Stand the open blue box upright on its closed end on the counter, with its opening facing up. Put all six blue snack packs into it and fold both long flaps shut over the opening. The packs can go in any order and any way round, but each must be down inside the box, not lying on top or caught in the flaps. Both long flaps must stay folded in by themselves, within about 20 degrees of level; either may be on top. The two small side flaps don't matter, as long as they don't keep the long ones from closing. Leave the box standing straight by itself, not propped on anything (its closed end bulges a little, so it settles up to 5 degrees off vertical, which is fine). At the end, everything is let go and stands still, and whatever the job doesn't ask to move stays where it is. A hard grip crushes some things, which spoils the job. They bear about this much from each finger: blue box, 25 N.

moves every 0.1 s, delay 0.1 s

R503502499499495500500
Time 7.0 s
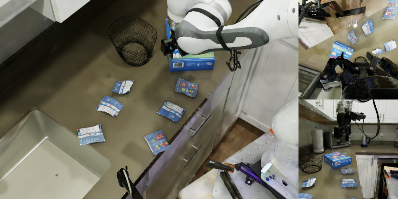C554 R528753477509598518412516456088e612654392

R506504498497490500500
R512516495494481501494
R518527493492474501494
R521543490491470502493
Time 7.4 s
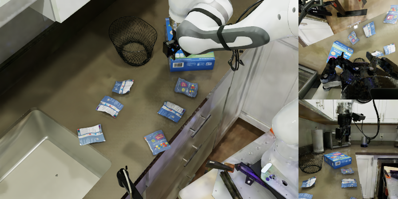C554 R530755477509598516417516446085e612654392

R523554489490468503500
R521564488490467503500
R518571488490467503500
R513568490491470503500
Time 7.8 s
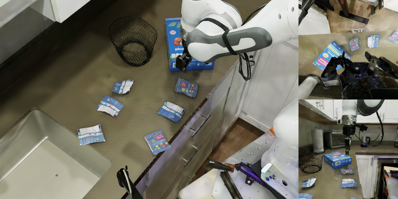C554 R537771475504599509438510422080e613653396

R508563492491473503500
R502547495493480502500
R499534498495485502500
R496519499497491502500
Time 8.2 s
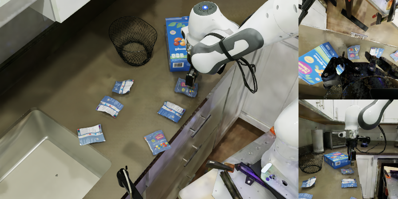C554 R541789473502600502460502408080e608653404

R495508499498495502500
R495501499499497502500
R495498500500498503500
R495497501
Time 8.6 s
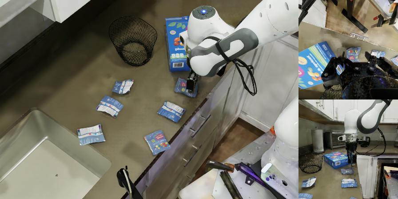C554 R541793473502600500465501406080e606653408

R496498501
R498498500
hold
hold
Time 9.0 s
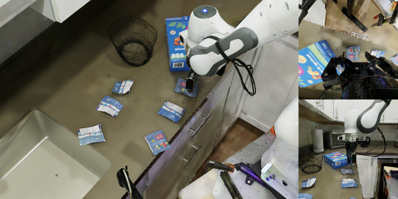C554 R540792473500600500466500406080e606653408

hold
hold
hold
R501510499
R501521500
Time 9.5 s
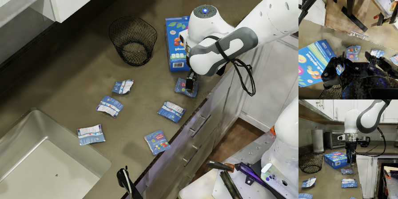C554 R539792473500600500466500406080e605653408

R501530499
R500537500
R499533500
R499527501
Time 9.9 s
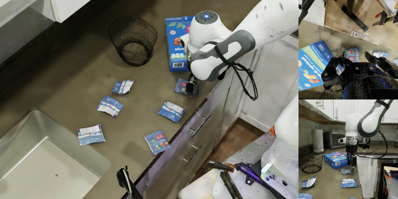C554 R540798473499600501466500406080e603654411

R498520501
R498515502
R498513502
R498512502
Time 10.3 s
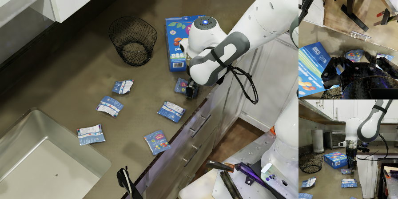C554 R540803473499600500466500406080e599655415

R498511502
R499511502
R499510501499500499490
R499510501499500499490
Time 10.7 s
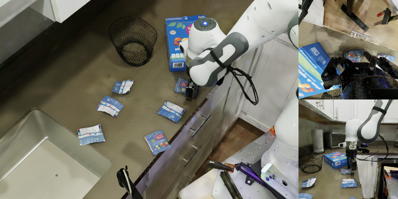C554 R540804473499600500466500406080e599655416

R499510501499500498476
R500500500500500500500
R500500500500500500504
R502502500500500500509
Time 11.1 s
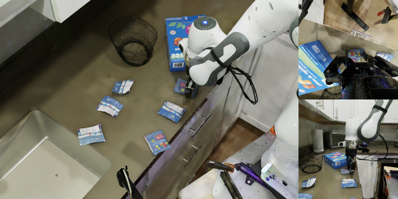C554 R539803473498600501466501406061e599655415

R502502500500500500509
R502502500
R502502500
R502502500
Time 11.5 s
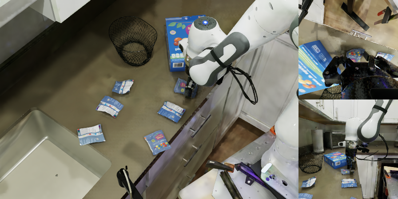C554 R539803473498600502466501406070e599655415

R501502500
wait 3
R500502501
R500504501
R500506500
R500507500
R499505500500500499460
R499505500499500499460
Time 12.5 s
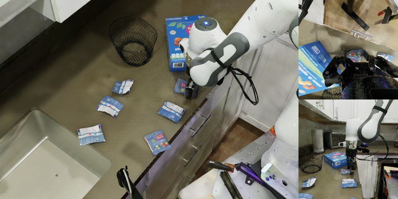C554 R539803473498600502466501406069e599655415

R500506500499500499460
R501507499499500499466
R501507499499500499466
R501507499499500499466
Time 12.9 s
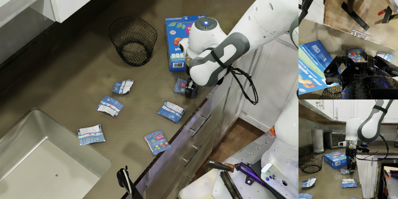C554 R539803473497600502466501406061e599655415

R501507499
R501507499
R501507499
R501507499
R501507499
R501507499
R501506499
R501506499
R500500500500500500490
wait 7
R496489499500504500490
R492477498500508500490
R483469497499518500490
R475463494499527499490
R469470493498534498490
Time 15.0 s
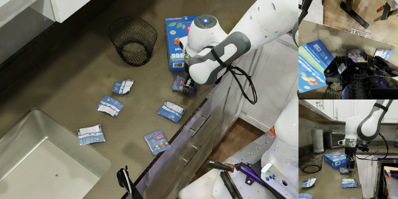C554 R536799474496600503458501409061e600654413

R467480492498537498490
R467490492497539497490
R467497494497540497490
R466500496497541496490
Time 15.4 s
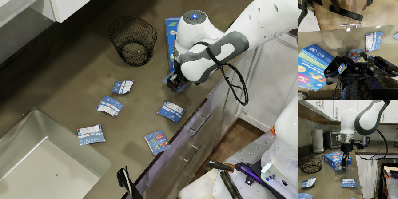C554 R526793471495600503430499429061e600654411

R465502497497541496490
R465504498497540495490
R465505498497539495490
R468511498497535495490
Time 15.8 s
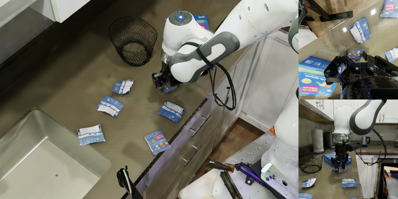C554 R516793469496600502408497462061e595656415

R471517498498531495490
R478523498498524495490
R483526498499519495490
R487522499499513496490
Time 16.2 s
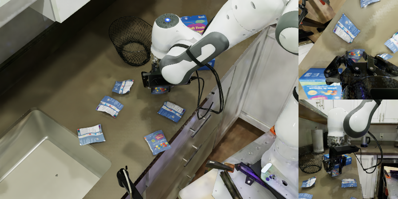C554 R509797468497600500401497490061e590658420

R489518501500509497490
R491511502501506498520
R493507503502504498520
R495503503502503498520
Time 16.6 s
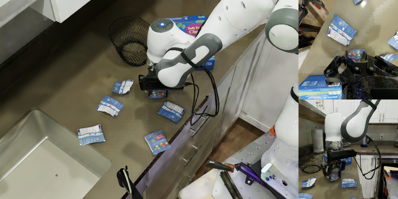C554 R507802468498600498400498498064e586660424

R496502502502502498514
R496502502502502498505
R496502502502502498500
R497502502
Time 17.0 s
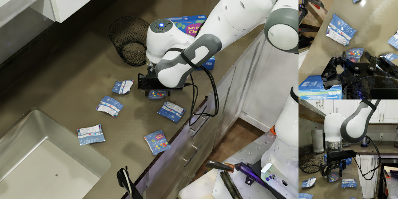C554 R507802468499600499400499499081e585660424

R498502501
hold
hold
R502499500
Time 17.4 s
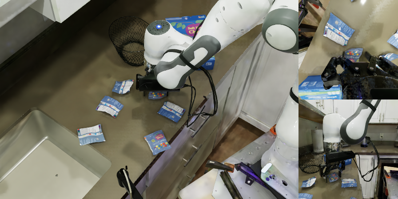C554 R506803468499600500400499501081e584661425

R502499500
R502498499
R502498499
R502499499
R502498499
R502498499
R501498499
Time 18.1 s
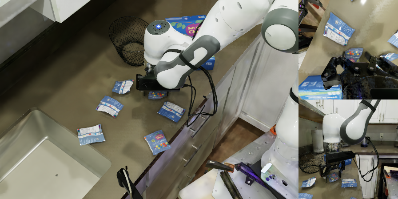C554 R506803468500600500400500501081e584661425

hold
hold
hold
hold
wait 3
